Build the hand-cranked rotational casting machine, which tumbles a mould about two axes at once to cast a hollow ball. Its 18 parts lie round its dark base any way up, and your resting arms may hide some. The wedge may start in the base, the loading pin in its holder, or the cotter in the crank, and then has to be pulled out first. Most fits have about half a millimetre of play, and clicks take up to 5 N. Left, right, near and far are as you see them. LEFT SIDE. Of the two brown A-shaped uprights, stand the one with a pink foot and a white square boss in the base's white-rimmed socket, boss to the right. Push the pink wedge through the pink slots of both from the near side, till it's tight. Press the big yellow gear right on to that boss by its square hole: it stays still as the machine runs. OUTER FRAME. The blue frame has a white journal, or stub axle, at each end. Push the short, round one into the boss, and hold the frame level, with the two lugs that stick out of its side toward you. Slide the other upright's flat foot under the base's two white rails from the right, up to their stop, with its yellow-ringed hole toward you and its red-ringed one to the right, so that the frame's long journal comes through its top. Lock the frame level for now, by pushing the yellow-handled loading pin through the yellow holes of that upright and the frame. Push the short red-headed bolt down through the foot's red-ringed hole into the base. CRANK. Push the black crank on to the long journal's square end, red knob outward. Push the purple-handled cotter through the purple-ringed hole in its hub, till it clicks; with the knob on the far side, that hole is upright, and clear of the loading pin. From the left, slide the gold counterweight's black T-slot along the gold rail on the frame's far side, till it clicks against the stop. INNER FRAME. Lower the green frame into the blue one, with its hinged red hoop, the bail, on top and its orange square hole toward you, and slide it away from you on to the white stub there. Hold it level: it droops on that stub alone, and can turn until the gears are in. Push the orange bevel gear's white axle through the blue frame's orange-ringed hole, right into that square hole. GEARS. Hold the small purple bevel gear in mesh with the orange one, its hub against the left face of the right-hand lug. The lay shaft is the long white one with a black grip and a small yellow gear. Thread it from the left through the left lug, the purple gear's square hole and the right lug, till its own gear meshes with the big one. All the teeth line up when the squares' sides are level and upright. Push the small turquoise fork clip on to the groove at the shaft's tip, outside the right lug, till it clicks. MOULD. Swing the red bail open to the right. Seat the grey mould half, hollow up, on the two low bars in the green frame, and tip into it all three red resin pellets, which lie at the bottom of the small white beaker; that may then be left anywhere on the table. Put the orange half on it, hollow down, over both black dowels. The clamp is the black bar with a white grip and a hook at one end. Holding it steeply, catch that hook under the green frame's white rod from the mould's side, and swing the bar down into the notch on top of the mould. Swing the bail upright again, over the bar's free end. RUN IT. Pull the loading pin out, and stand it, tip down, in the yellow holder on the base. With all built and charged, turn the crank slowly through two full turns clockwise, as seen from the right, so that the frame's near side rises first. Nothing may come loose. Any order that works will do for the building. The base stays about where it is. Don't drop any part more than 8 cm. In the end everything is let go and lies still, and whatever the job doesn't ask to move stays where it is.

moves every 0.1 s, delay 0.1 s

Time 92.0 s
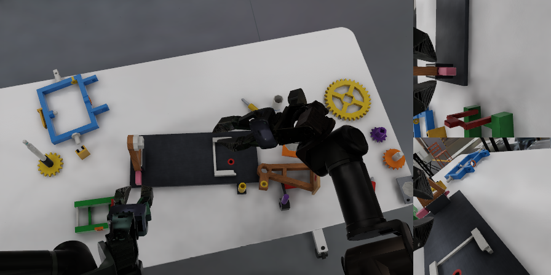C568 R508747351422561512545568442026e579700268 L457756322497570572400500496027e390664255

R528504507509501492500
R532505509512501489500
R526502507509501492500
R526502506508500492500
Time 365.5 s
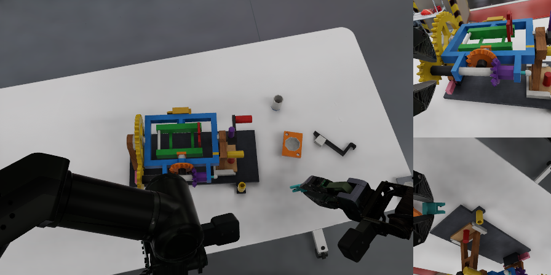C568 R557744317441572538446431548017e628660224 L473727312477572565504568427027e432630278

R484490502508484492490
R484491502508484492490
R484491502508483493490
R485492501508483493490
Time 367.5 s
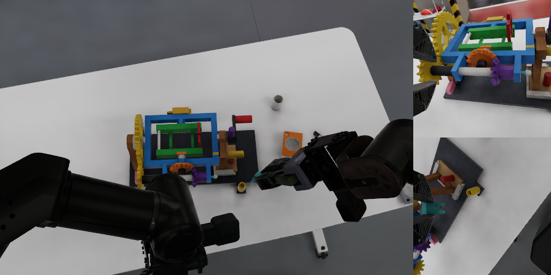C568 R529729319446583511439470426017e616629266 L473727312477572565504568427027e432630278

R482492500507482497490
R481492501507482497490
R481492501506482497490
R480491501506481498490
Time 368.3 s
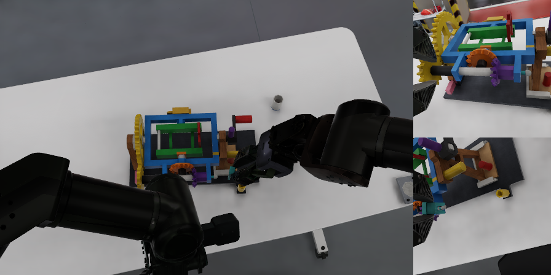C568 R513722320449586500484491402017e603620277 L473727312477572565504568427027e432630278

R488497502503491499490
R487499502504490499490
R484498501504489499490
R490499500502493499490
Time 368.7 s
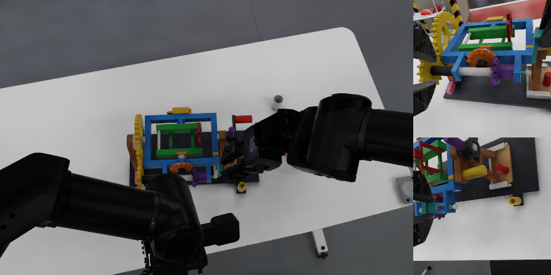C568 R508721321450587498500497400017e597617280 L473727312477572565504568427027e432630278

R496504500
R499507499
R500509499
R500509499
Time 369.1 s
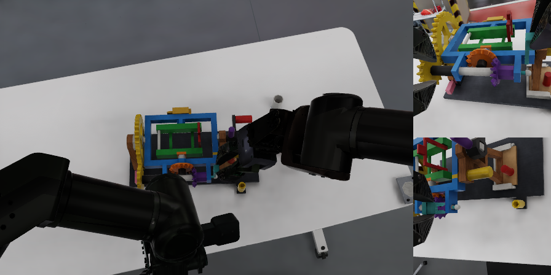C568 R506722321450587497504498400017e595617282 L473727312477572565504568427027e432630278

R500509499
R500508499
R500505500
R500503500
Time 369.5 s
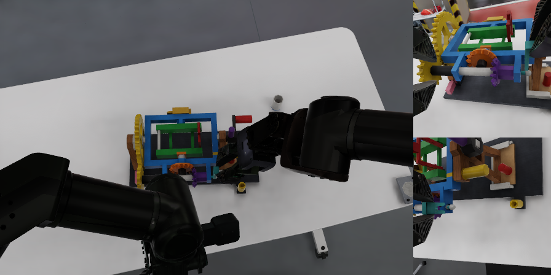C568 R506725321451587497504498400017e595618283 L473727312477572565504568427027e432630278

hold
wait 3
R497502500
R496504501499501499490
R496504500
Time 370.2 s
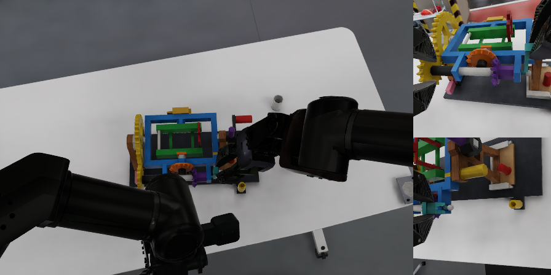C568 R506726321451587496503498400017e594619283 L473727312477572565504568427027e432630278

R498503500
R499502500
R500502500
R499502500
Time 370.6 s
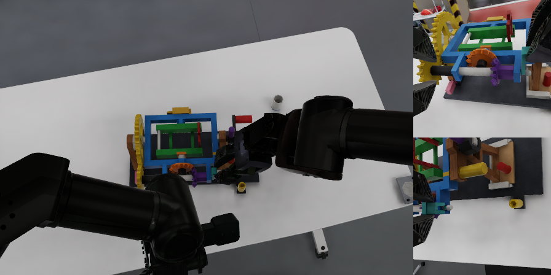C568 R505727321451587496503497400017e592619285 L473727312477572565504568427027e432630278

R499502500
R500502500
R500502500
R500503500
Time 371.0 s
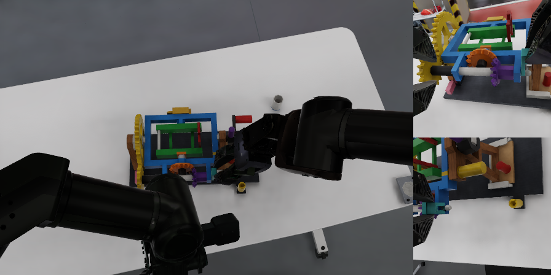C568 R505728321451587496503497400017e592619285 L473727312477572565504568427027e432630278

R500505499
R500507499
R500506499
R500504500
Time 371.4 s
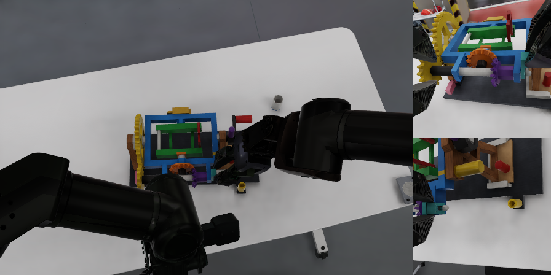C568 R505730321451587496503497400017e592620285 L473727312477572565504568427027e432630278

R500503499
R500503499
R500503499
R500503499
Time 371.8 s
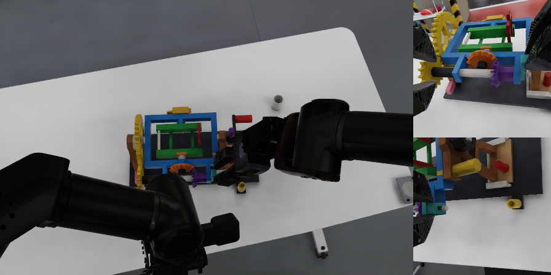C568 R505731322451587496503497400018e592621286 L473727312477572565504568427027e432630278

R501504499
R501503499
R501502499
R501502499
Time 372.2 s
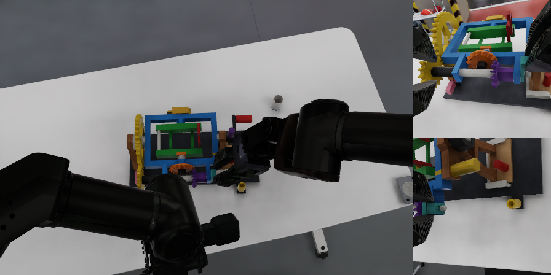C568 R505732322451587496503497400018e592621286 L473727312477572565504568427027e432630278

hold
hold
hold
hold
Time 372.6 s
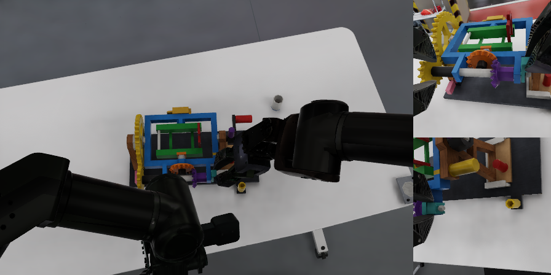C568 R505732321451587496503497400018e592621286 L473727312477572565504568427027e432630278

hold
hold
R500500500500500500516
R500500500500500500516
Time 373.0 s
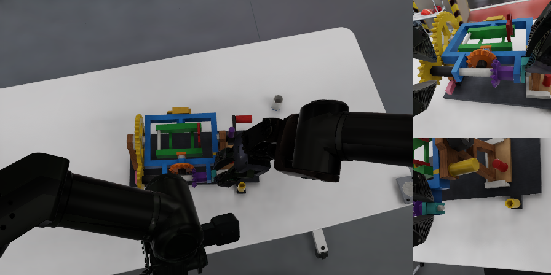C568 R505732321451587496503497400018e592621286 L473727312477572565504568427027e432630278

R500500500500500500513
R500500500500500500506
hold
hold
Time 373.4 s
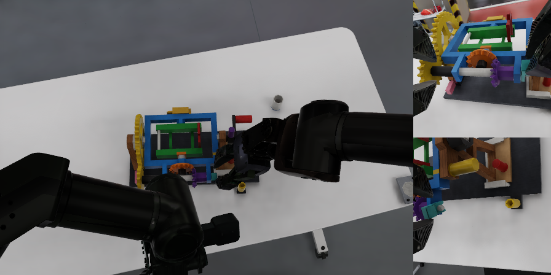C568 R505732321451587496503497400032e592621286 L473727312477572565504568427027e432630278

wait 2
R502494500
R505489500
R507485502
R508485502
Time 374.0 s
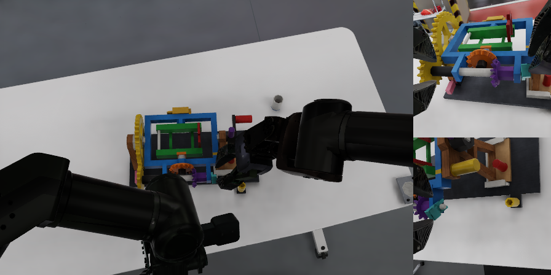C568 R506730321451587496503497400032e593620285 L473727312477572565504568427027e432630278

R510481502
R512477503
R510480504
R507486503
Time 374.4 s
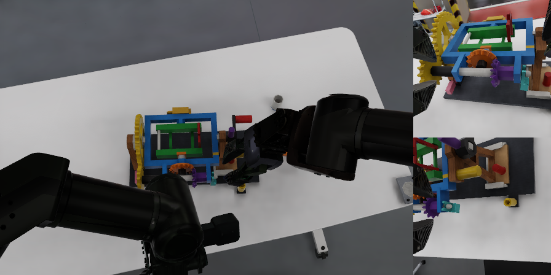C568 R510723321451587496503497400032e597617281 L473727312477572565504568427027e432630278

R503493501
R501497501
hold
hold
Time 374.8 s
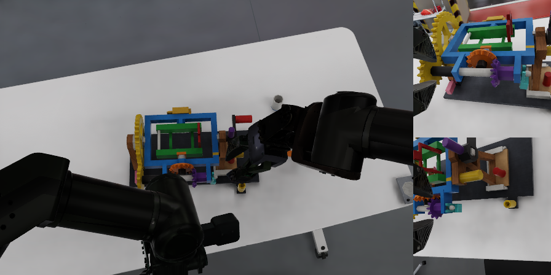C568 R511720322451587496503497400032e599616279 L473727312477572565504568427027e431631278

R514502501500500499495 L502498506499502495500
R528506501500499497495 L504496512498503491500
R535508501500500497500 L504495513497503489500
R535507501501500497500 L505496511497504489500
R535507501501500497500 L504496511497504489500
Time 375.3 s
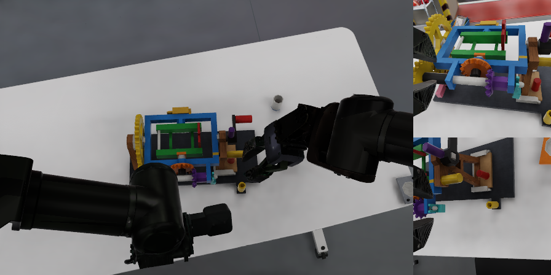C568 R523723322455589496504497400028e603618276 L474726317489576564508565424027e422632276

R521504501 L503497506497503493500
R522504501501500498500 L502497505497502493500
R530506501501499496500 L504497507497504491500
R535508500500499496500 L502496509497504489500
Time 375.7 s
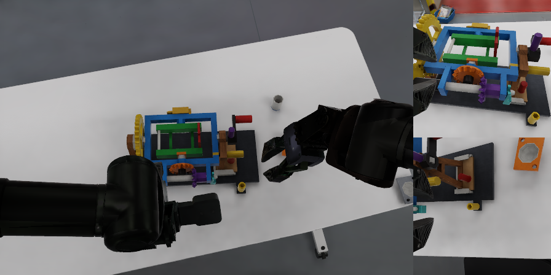C568 R534725323459591497505499400028e608619271 L475725320502579561511561421027e411635273

R522504501 L502497505498502493500
R523504503501500497500 L501498505497502493500e483497489
R530506502502499495500 L504498506496504490500
R536508502501500495500 L499496509497503490500
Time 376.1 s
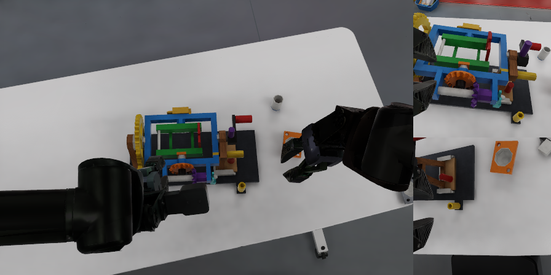C568 R545728323464593497507499400028e612621268 L477724323515581557515555418027e402636267

R522505501 L499498505497502494500
R522504502501500497500 L499498505497502494500
R530506501501498495500 L502497508497503491500
R536508501501499495500 L499498510496503490500
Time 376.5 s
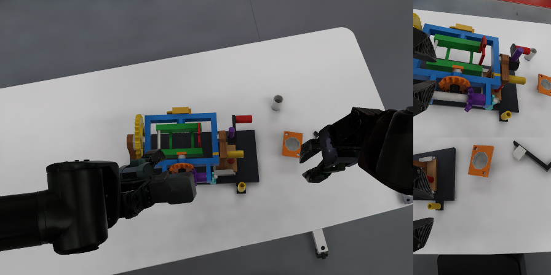C568 R557731324470595497508500400028e615622264 L478723325528581552517549415027e395636262

R523505501501500497500 L498499507497502494500
R523504501501500497500 L497499507497502494500
R530505502501499495500 L501497507496503491500
R536508502500499494500 L498498511495502491500
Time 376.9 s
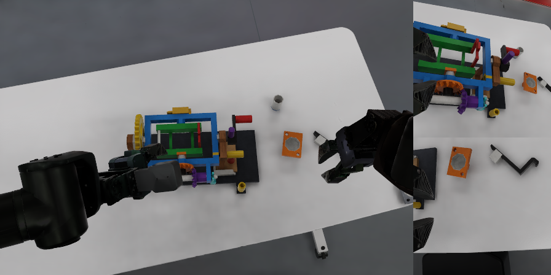C568 R569733324477597498510501400028e617623261 L479722328540579546517543411027e390637257

R523505501500500497500 L498500507497502494500
R523505501501500497500 L498500508497502494500
R530506501501499495500 L501499507495503492500
R536508501501499494500 L499498511495503490500
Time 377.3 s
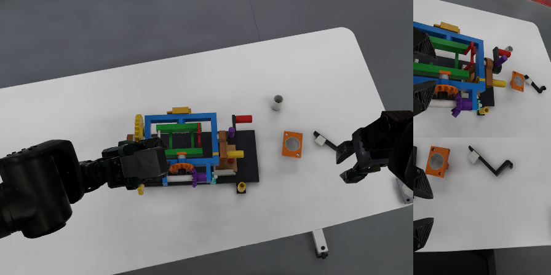C568 R580736325483599499511501401028e619624259 L480720330551577540517536408027e387639254

R523505501500499497500 L498500507497502494500e496511496
R523505501500500497500 L497501508496501494500
R531507502501499495500 L502497507495503491500
R537509500501499495500 L499498512495503491500
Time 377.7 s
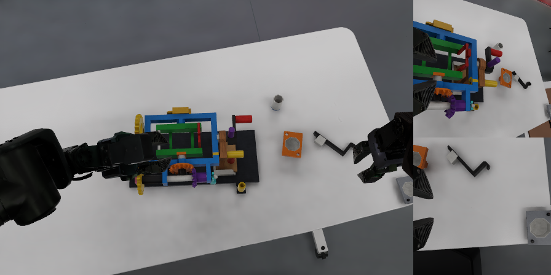C568 R592739325489599499513501401028e620625258 L480720332561573532517528405027e386643253

R523505500500500497500e504507495 L498500509497502495500
R524505501500500497500 L499499509497502494500
R529506503501499496500 L503497508495504492500
R537509500500499495500 L500499512494503491500
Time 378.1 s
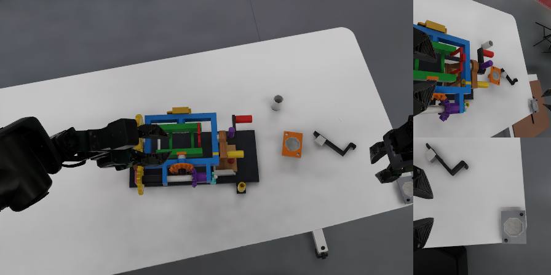C568 R603741326495600500515501401028e621627256 L481719335570567524514521403027e386646254

R524507499500500497500 L500499509496502494500
R524507499500500497500 L500500509496502494500
R530508500500499496500 L503497509495504492500
R537510500500500496500 L501498513494503491500
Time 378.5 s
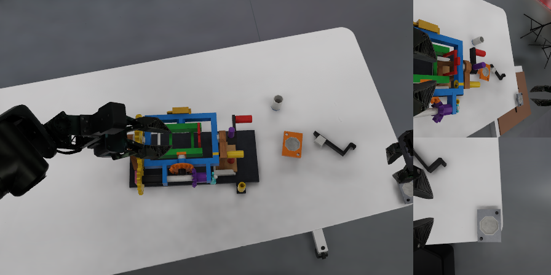C568 R614744326501600501516500401028e621628256 L482717338578561516510513401027e389650257

R524508500e496498507 L500499510496502494500
R521508500500500498500e495497509 L503501510496502495500
R524509500500499497500 L506499509496503494500
R524510499 L505500510496502494500
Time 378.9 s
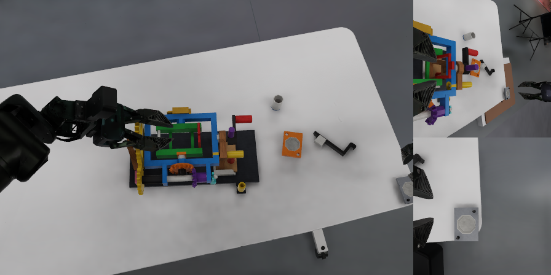C568 R625747327504600501517500401028e620629258 L483717342584554508506505400027e394654262

R518508500500500498500 L503501508497502496500
R514507501e495499509 L503501507497501497500
R508505500e494497510 L502500505498501497500
R506505499 L503502503
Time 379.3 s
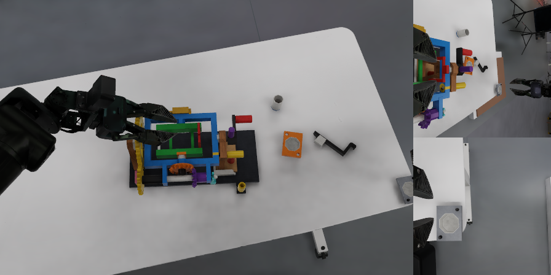C568 R632750327506600501517500401028e619630260 L485717344587549503503500400027e400658265

R503507499 L505504501
R501508500 L507504500
R500508501 L506504500
R500508501 L506504500
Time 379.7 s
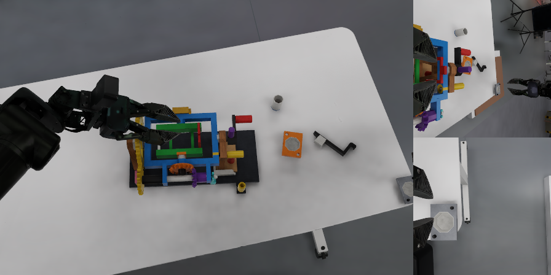C568 R633753327507600501517500401028e618631262 L487718344588548502503500400027e402659266

R500507501e495500508 L505504501
R500504501e495498507 L503503501
L501502501
hold
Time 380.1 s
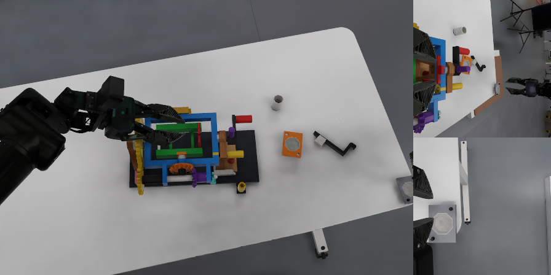C568 R633755327507600501517500401028e617631265 L489719344588548502503500400027e403660267

hold
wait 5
R500508499 L507504501
R500516499 L514509501500499501500
R499519498 L516510499
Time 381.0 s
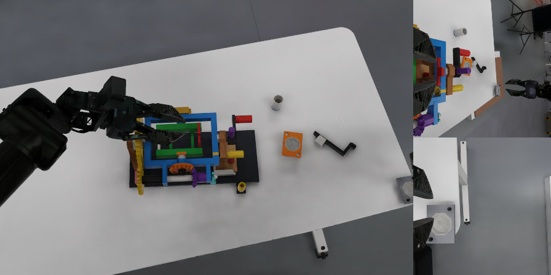C568 R633757327507600501517500401028e617632265 L490720345588548503504500400027e404660267

R500518499 L512508498
R500512499 L507505498
R500510499 L506505499
R500509501 L507506500
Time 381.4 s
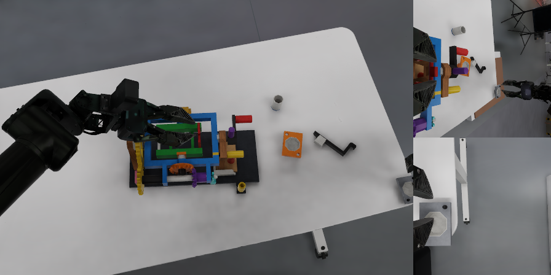C568 R633763327507600501517500401028e615636268 L495722345587548504504500400027e406662269

R500508500 L507506499
R500507500 L503504499
R500507500 L502503500
R500507501 L502503499
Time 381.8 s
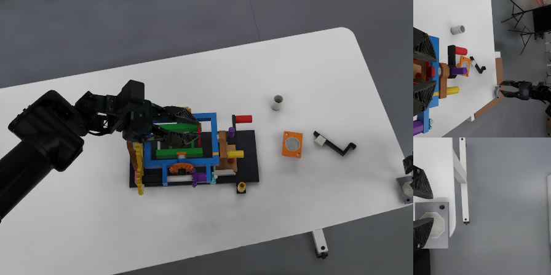C568 R633766327507600501517500401028e615638270 L497723345587549504504500400027e407662269

R500506500 L502502499
R500505500
R500504500
R500502501
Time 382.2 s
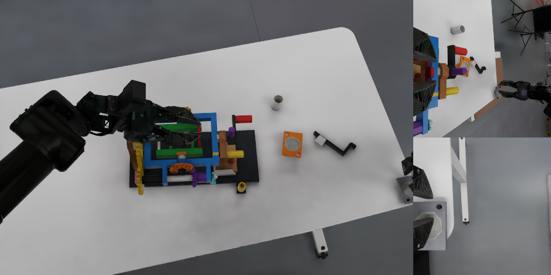C568 R634769327507600501517500401028e614640271 L498724345587549504504500400027e408662269

hold
R499500501500500500480 L500501499500500500478
R499500501500500500480 L500501499500500500478
R499500501500500500485 L500501500500501500485
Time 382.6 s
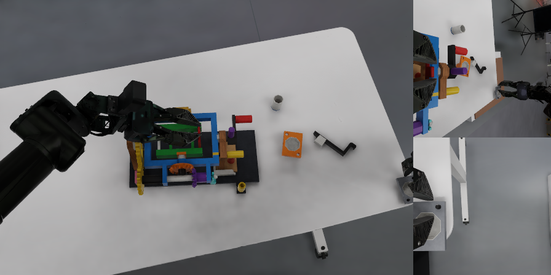C568 R634769327507600501517500401021e614640271 L498724345587549504504500400019e408662269

R500500500500500500489 L499500500500500500491
R500500500500500500489 L499500500500500500491
R500500500500500500489 L500500500500500500491
hold
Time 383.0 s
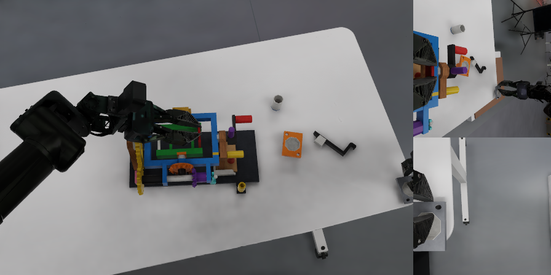C568 R633769327507600501517500401019e614640271 L498724345587549503504500400016e408662269

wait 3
L502501500500500505490
L504501500500500511490
L505500500500501513490
L506499500500501513490
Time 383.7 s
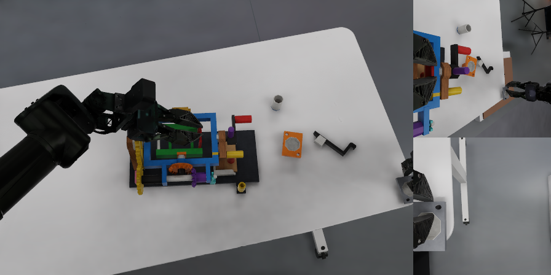C568 R633769327507600501517500401019e614640271 L499725345582557503504499400016e409659271

L507498500501501513490
L507498500501501513490
L506498500501501512490
L506499500501501512490
